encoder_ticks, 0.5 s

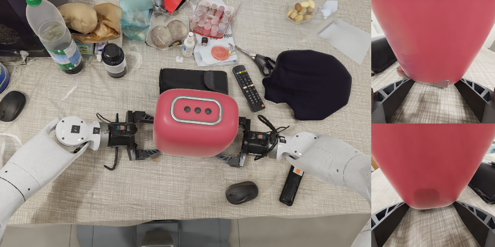R joints -33 -36 -36 -64 65 -47 35, 350 -194 11, 22 88 -42, 97 -25 0, 90. L joints 67 -57 -33 -67 -23 -14 -46, 364 -2 10, 9 -90 -42, -99 -10 0, 90. Camera 154 0 847, 29 -10 -95, -3 -99 10
1674,1637,1642,1317,2793,1510,2445,90,2808,1402,1672,1280,1785,1890,1520,90

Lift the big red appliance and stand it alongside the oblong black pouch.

1690,1723,1684,1297,2802,1514,2537,90,2810,1487,1643,1219,1739,1897,1477,90
